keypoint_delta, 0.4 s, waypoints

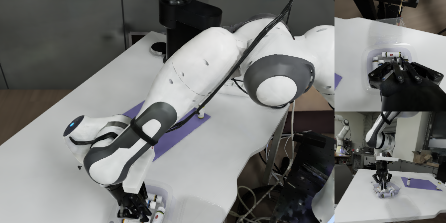R -62 908 605, 48 86 -15, -31 0 -95, 17. Camera 962, 0 65 76, 100 0 0

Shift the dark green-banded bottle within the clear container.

R499503502504500515495500487
